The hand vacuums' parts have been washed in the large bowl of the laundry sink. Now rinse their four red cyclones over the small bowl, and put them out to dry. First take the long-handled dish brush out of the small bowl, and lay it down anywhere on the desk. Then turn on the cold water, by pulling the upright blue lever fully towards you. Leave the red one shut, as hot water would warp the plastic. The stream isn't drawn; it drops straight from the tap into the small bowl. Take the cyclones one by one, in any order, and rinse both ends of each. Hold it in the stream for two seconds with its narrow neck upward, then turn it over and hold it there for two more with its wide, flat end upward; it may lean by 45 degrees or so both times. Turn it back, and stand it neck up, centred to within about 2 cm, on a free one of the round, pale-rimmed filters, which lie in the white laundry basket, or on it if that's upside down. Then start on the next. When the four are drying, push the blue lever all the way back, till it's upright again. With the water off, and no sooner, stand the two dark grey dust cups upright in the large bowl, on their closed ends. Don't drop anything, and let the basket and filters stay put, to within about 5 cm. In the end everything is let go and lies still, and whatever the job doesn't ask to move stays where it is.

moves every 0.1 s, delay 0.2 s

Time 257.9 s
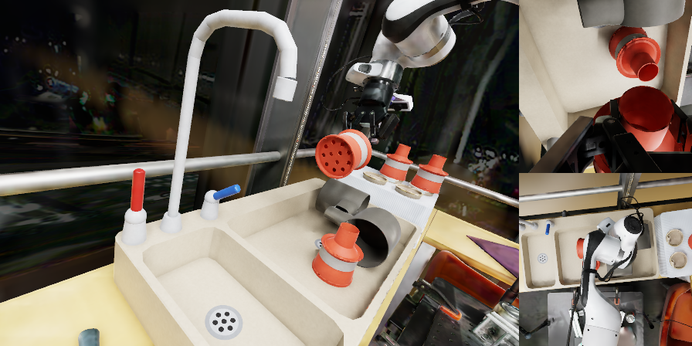C520 R572527410492594467563479425047e635439330

R547494569523500475490
R546496570523500475490
R544500570522500476490
R543503571522500476490
R542506571521499476490
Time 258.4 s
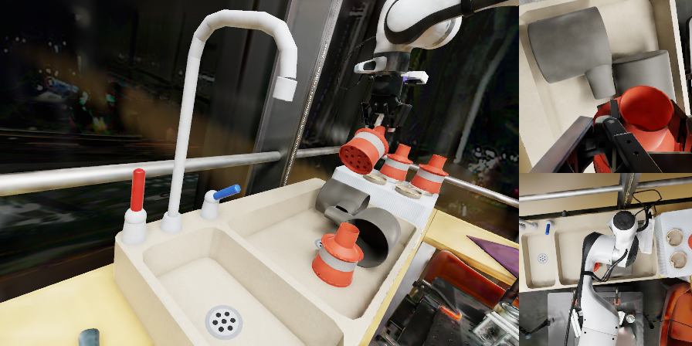C520 R594520434524597498556485418047e633439330

R541508571521499476490
R539509570521499476490
R539510570520498476490
R538511569520498476490
R538511569519498476490
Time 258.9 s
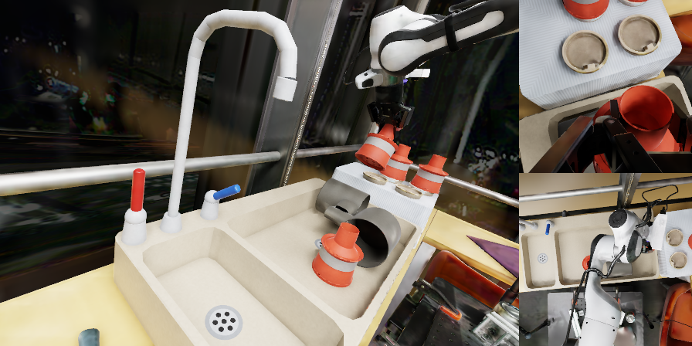C520 R613517456551582524552493415047e630443333

R536515566518498478490
R534519564516498480490
R526529553511498486490
R519538542506499490490
R509540531503499494490
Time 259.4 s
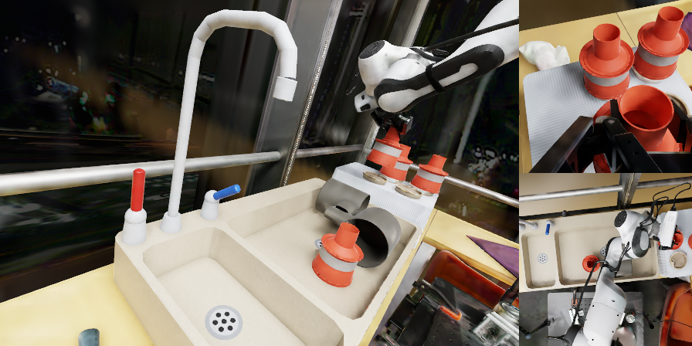C520 R630518477570559541551500414047e626450340

R503538524501498496490
R500533519501498497490
R499529516500498497490
R499523514500498497490
R499518513500498497490
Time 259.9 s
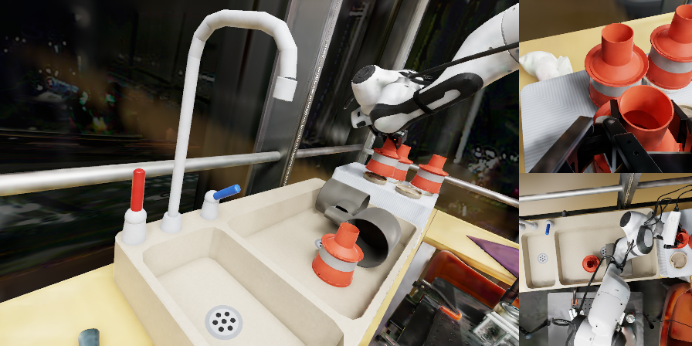C520 R634528483572554543551501414047e624457346

R499515512500498497490
R499514512500498497490
R499514512500498497490
R499514511500498497490
R500514510
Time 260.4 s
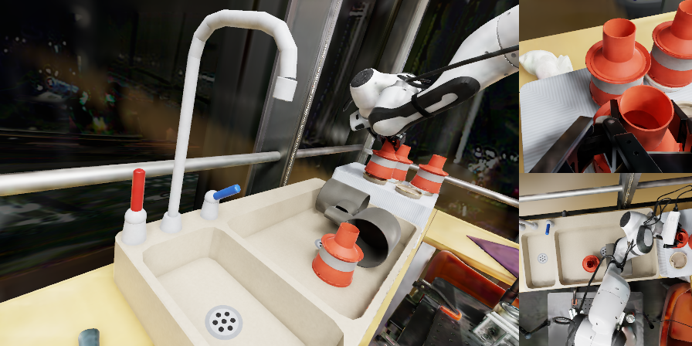C520 R634529483572554543551501414047e623459347

R500511508
R499506505
R499501502
R499501499
R499501497
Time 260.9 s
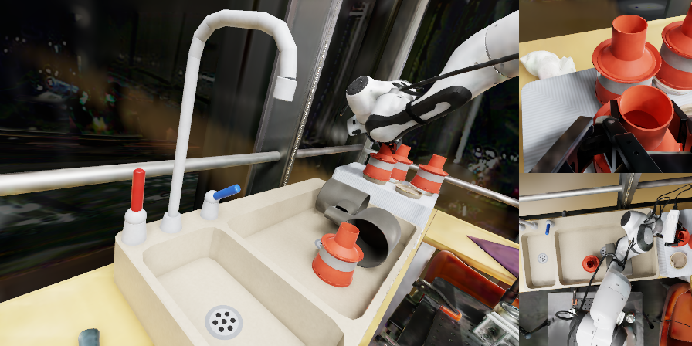C520 R634533487573551545552500415047e622462349

R499501497
R499501497
R499501497
R499501497
R499501497
R499501497
R499501496
R499501496499500501519
R499501496499500501519
R500501497499500501519
R502500497499501500512
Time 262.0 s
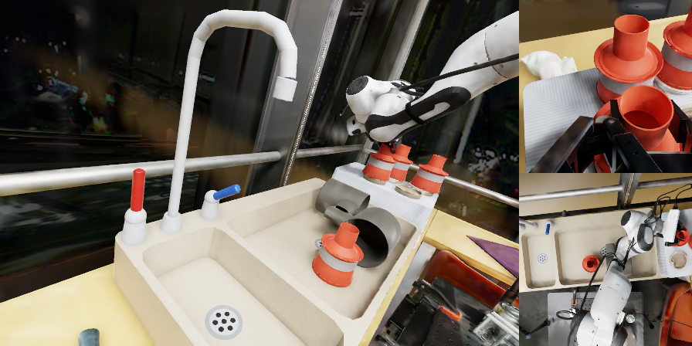C520 R634533487573552545553500415050e623462349

R504498498
R505498498
R503498498
R502499498
hold
